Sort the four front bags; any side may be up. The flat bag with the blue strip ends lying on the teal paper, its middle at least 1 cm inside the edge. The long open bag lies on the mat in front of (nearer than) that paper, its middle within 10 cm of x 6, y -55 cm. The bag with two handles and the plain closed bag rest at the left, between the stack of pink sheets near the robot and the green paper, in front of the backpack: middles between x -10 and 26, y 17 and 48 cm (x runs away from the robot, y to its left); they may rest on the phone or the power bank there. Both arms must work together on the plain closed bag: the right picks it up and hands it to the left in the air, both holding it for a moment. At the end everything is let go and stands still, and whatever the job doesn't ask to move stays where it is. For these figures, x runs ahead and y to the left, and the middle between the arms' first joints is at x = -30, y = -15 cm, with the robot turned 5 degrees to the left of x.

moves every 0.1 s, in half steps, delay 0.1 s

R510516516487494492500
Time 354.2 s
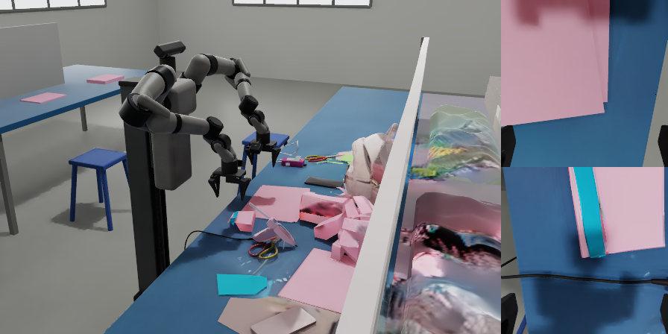C520 R483673654500600501595500469089e417586618 L513672736500600500406500534089e482584806

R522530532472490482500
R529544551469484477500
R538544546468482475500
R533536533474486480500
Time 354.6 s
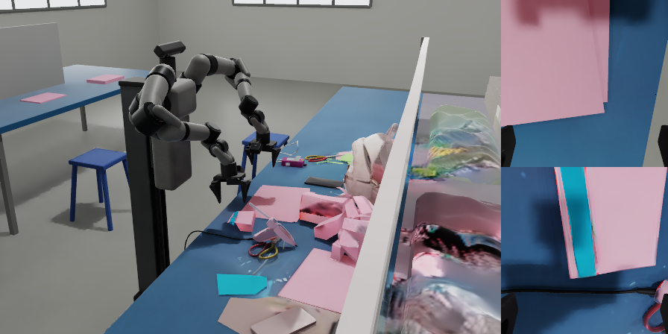C520 R485680659511598483596485477089e426593619 L513672736500600500406500534089e482584806

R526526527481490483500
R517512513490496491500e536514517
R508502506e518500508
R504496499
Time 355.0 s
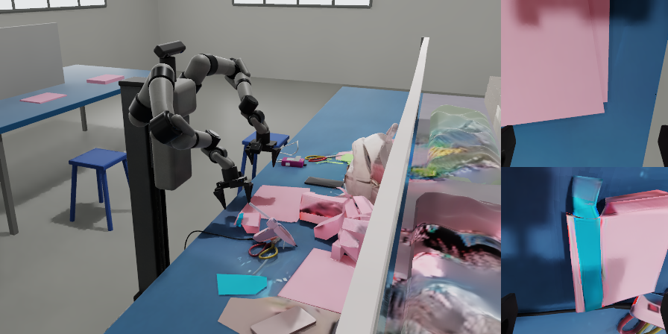C520 R489685663521594473596475485089e436600623 L513672736500600500406500534089e482584806

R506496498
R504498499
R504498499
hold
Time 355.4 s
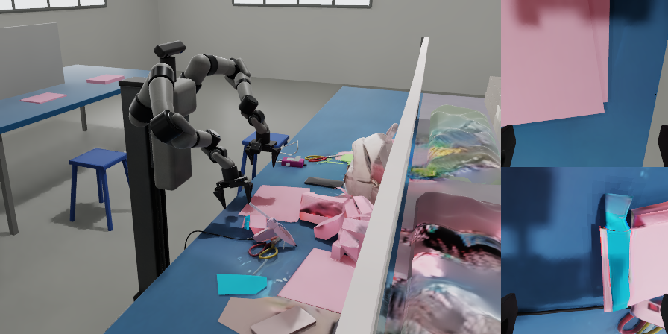C520 R489685663521594473595474485089e436599624 L513672736500600500406500534089e482584806

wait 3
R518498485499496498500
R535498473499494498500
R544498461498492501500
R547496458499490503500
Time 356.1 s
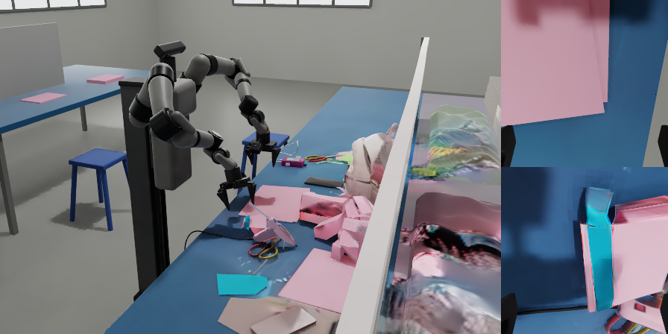C520 R494685660524593473595473488089e436597623 L513672736500600500406500534089e482584806

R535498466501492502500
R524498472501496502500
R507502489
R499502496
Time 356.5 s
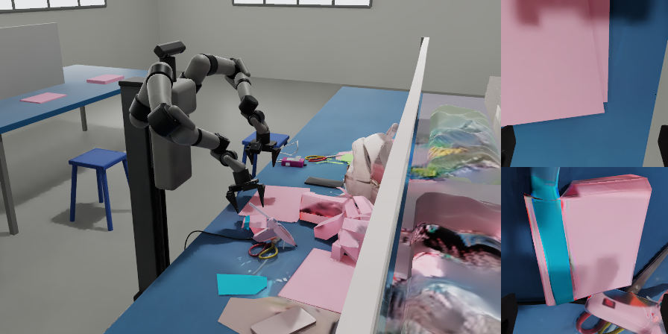C520 R501684654525593473596472493089e435594623 L513672736500600500406500534089e482584806

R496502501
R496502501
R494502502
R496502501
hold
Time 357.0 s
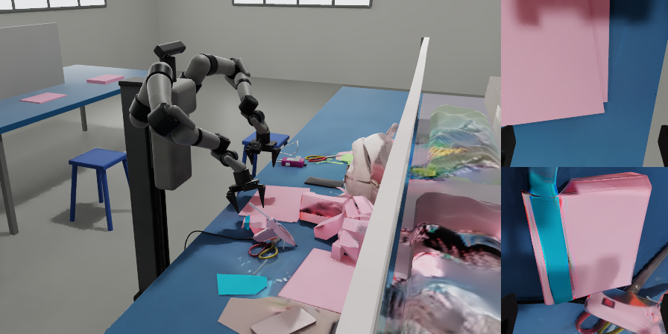C520 R501684654524593473596473493089e435593623 L513672736500600500406500534089e482584806

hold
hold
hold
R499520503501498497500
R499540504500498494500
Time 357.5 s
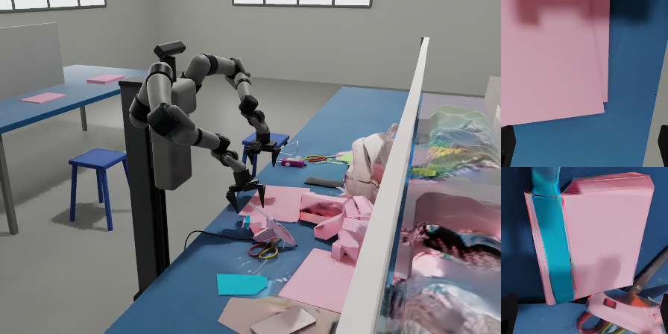C520 R501685654524594474596473493089e435594623 L513672736500600500406500534089e482584806

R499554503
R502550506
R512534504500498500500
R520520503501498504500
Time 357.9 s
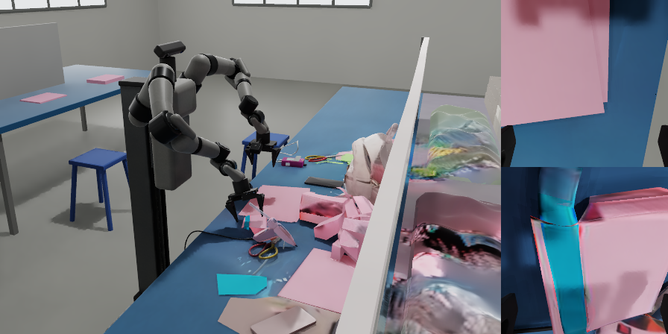C520 R500694653525593474596473493089e436600623 L513672736500600500406500534089e482584806

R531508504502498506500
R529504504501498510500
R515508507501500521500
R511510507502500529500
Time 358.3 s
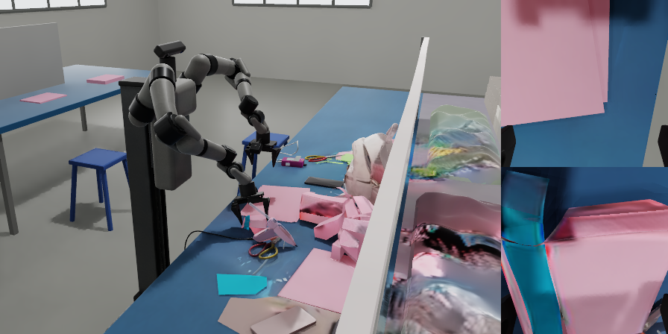C520 R505696653519595474598479494089e440601625 L513672736500600500406500534089e482584806

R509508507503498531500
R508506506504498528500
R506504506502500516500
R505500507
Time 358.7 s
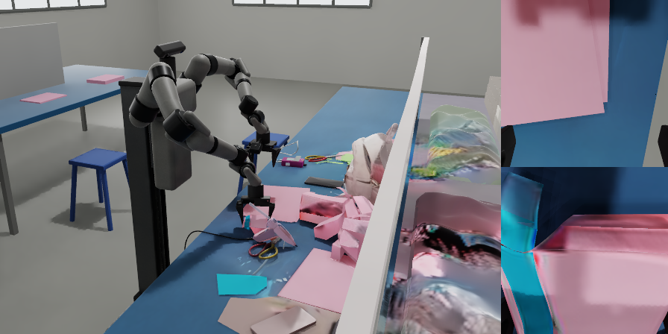C520 R506698653499597475600499494089e446600628 L513672736500600500406500534089e482584806

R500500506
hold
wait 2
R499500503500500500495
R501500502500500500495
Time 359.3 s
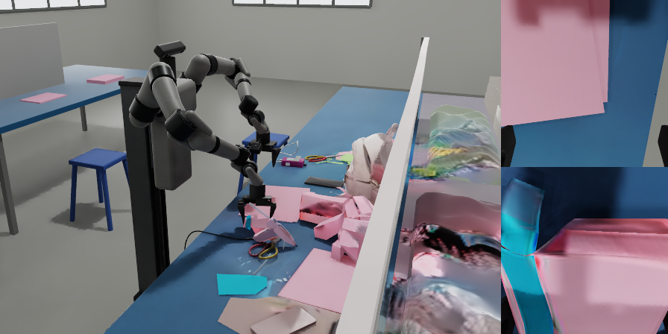C520 R507698653498597476600500494088e447600629 L513672736500600500406500534089e482584806

R500500500500500500492
R500500500500500500492
R500500500500500500492
R500500500500500500492
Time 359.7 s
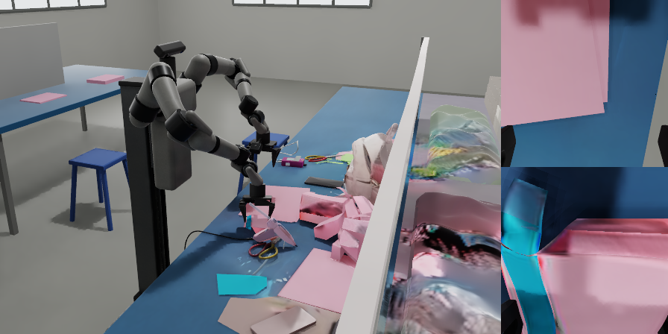C520 R507698654498597476600500494079e447600629 L513672736500600500406500534089e482584806

R500500500500500500495
R500500500500500500495
R500474500499502498506
R501448502501504497500
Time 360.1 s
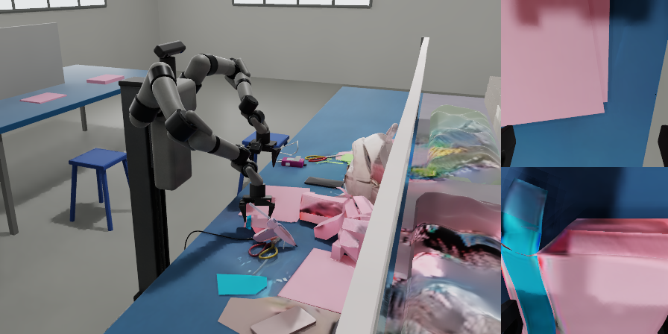C520 R507697654498597476600500494079e447598629 L513672736500600500406500534089e482584806

R501410504501514497500
R497388499500526500500
R503376497499526498500
R503380497499520496500
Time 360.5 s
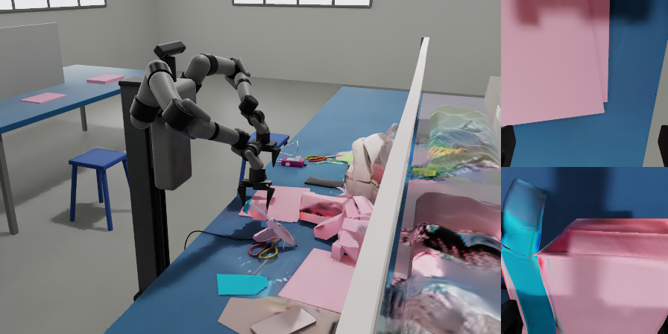C520 R506680655495597477598501481079e445589628 L513672736500600500406500534089e482584806

R497400497499514498500
R499412498499512498500
R499434498500510500500
R501450497500506500500
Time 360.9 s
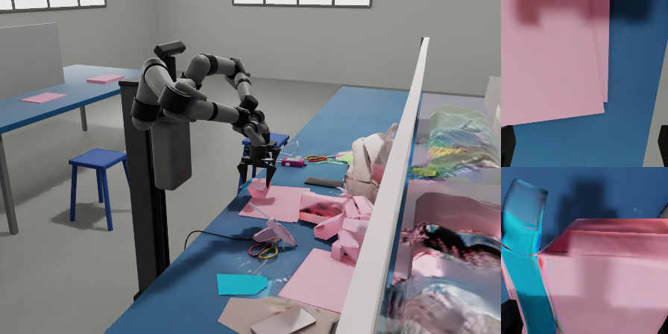C520 R506661655493597477596500471079e443578628 L513672736500600500406500534089e482584806

R499476498
R499492498
hold
hold
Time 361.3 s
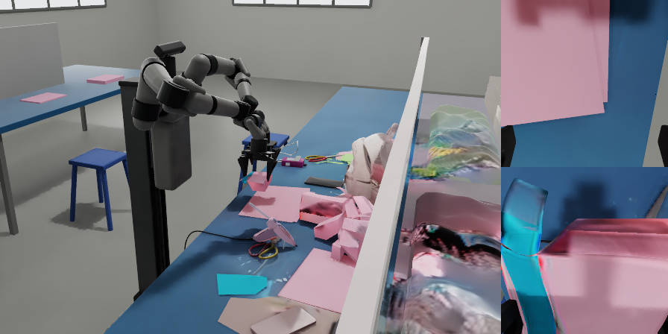C520 R506656654493597477595500469079e442575628 L513672736500600500406500534089e482584806

R494500464 L525488476490486497460
R489498427 L552476454479474495460
R486500388497498499500 L581464429468460492463
R485500369 L584464421464452494483
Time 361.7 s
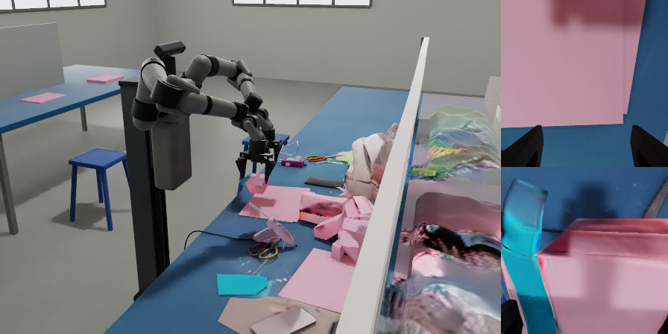C520 R504656646492597478595501470079e436574626 L521667730504599489403506521047e485588805

R486500359 L590468413461450493500e542564464
R488498358497500497500 L585474410460450495500e541578454
R486500360497496499500 L591478410460448495500
R485500363 L594482407459450493500
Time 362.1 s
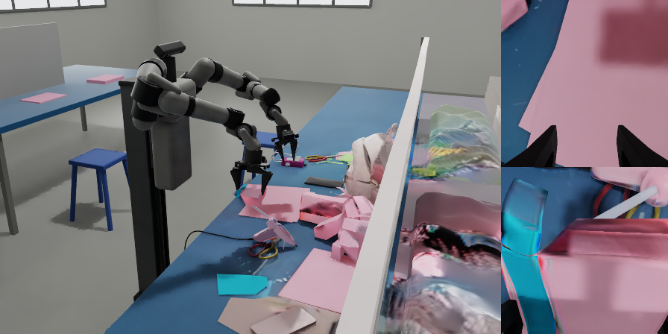C520 R500656620492597478596501471079e423572622 L541658713520592466403514481037e492602797

R483502362 L583506405459452498500
R481502364499498498500 L580516404459452498500
R482512366499496498500 L573518413461456497500e496602399
R482522366 L564516418465462498500e489580402
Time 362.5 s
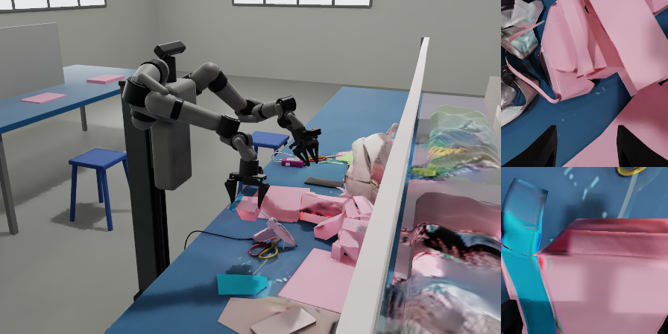C520 R497655594493597478596501473079e418573621 L562657696540579453417509445037e495626781

R481554381498496501500 L553510439473470497500
R484578395 L541506454480476497500
R492610435 L519504476490488497500
R497628463 L509502495e489522474
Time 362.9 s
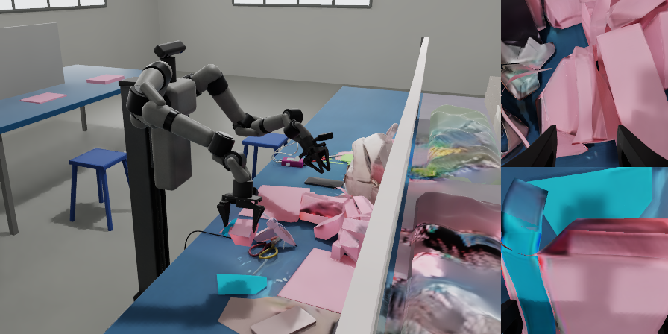C520 R493665569493597476596500473079e421580619 L571659685550570449429500430037e493637766

R502622482 L504500501e488520479
R505610490 L496502495
R504582494 L493500492
R504566499 L497498497
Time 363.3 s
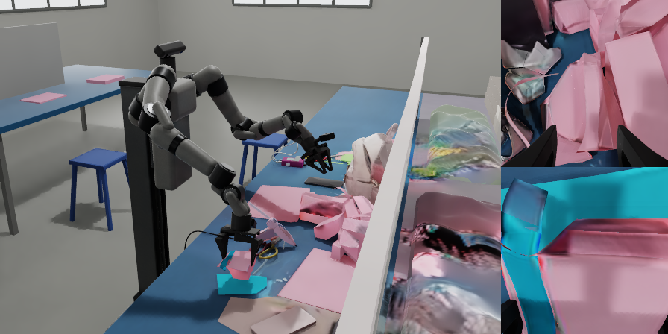C520 R492686564492597477596501473079e429593618 L573659685553569450431501428037e492639763

R505554502
R507546502 Le490516484
R506530504 Le490514484
R506514506
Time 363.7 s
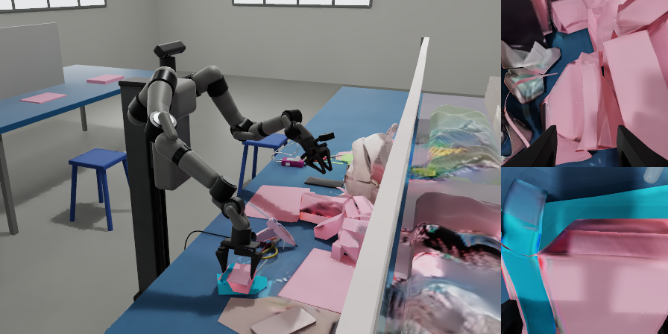C520 R492695563492597477596501473079e433599619 L572659685552569450430501428037e491640762

R506502504
R507500502 L502502506
R506500500 L502502506
R504500501
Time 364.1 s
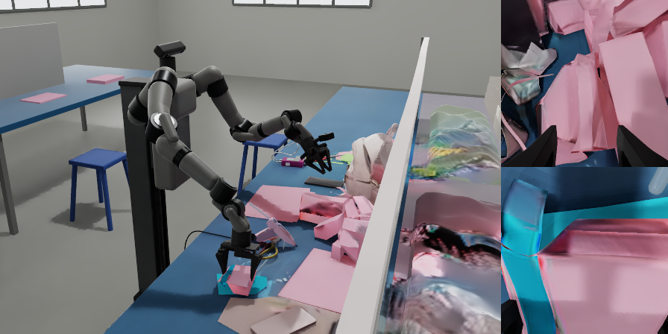C520 R492697563492597477596502473079e433600619 L572659684552569449430500429037e491641762

R504500501
hold
hold
hold
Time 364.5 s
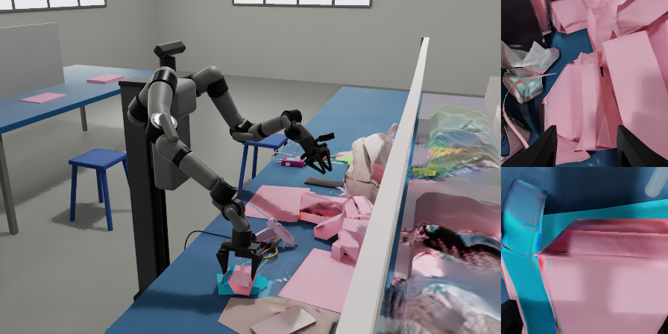C520 R493697564493597477597501475079e433600619 L572659685552569450430501428037e491641761

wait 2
R500502500500500500514 L517524481
R500502500500500500511 L534546465499500503500
R501502502500500500508 L540562456
L537552455
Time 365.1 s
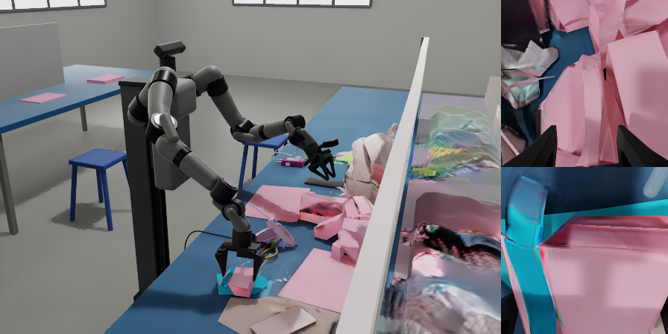C520 R493697563493597477597501475089e433600619 L576667681551570450431499428037e492640758

R498480501 L535536460e509486454
R498458501 L528530465e506488457
R500432500 L515516478
R495424498 L506500492
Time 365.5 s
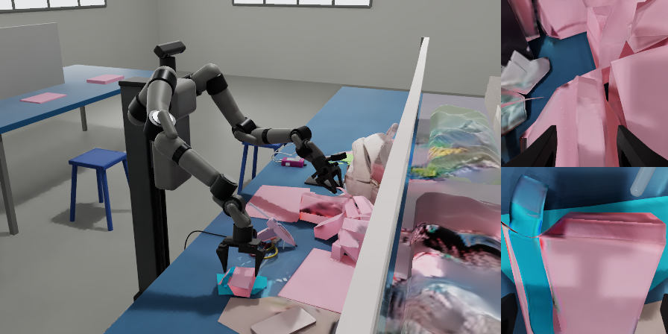C520 R494692564495597477597500476089e431597619 L582675675550570450430499428037e494637751

R495408510 L504494499
R497394520 L504496499
R501394521 L504496499
R499404515 L504494499
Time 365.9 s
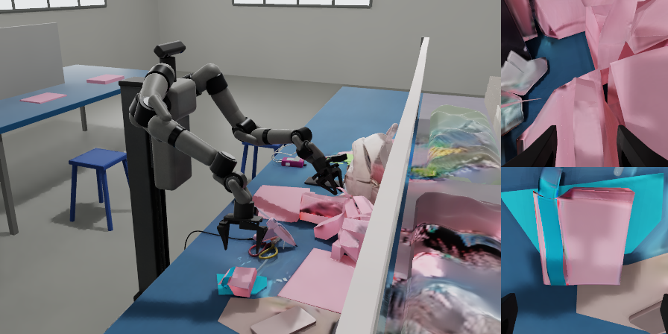C520 R495674568495597476597500476089e426586618 L582676674550570450430499428037e494637750

R493432511 L502496499
R493452511
R489478506
R491494503
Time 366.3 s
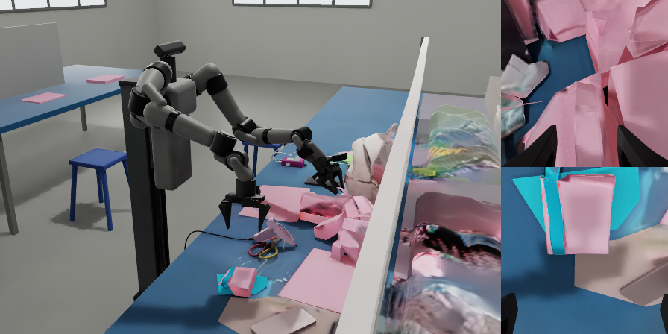C520 R497661570495597476597499476089e422579619 L582675674551570450430499428037e494636750

R489502500
R490504501
R488504502
R490504501
R492502501
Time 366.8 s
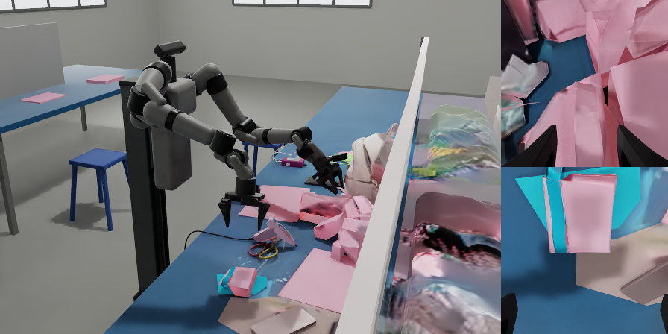C520 R496660570494597476597500475089e421578619 L582675674551570450430499428037e494636750

hold
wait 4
L500500500500498500495
L500500500500498500495
L502498499500500500492
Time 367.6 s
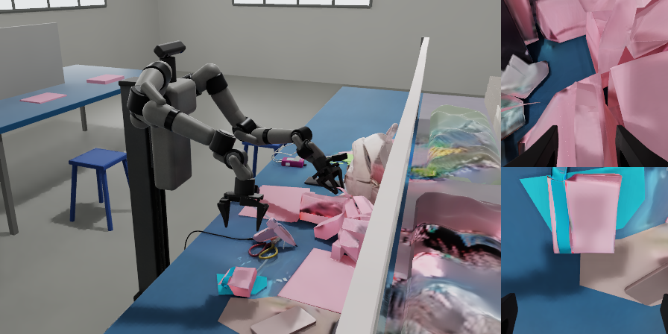C520 R495660571494597476597500475089e421578619 L582675674551570450430499428034e494636750

L500498500500500500492
L500500500500500500492
L500502500500500500492
L500500500500500500492
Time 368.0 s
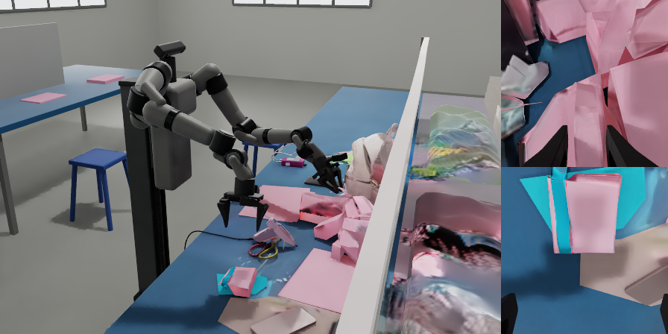C520 R495660570494597476597500475089e421578619 L582675674551570450430499428022e494636750

L500500500500500500492
L500500500500500500492
L500500500500500500495
L500500500500500500495
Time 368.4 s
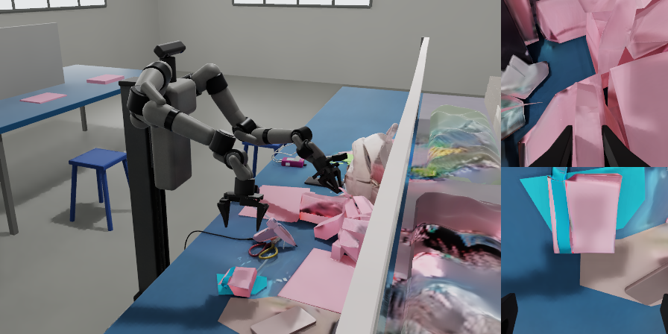C520 R495660571494597476597500475089e421578619 L582675674551570450430499428018e494636750

L502480512500498500506
L502460525
L494442538
L488438549
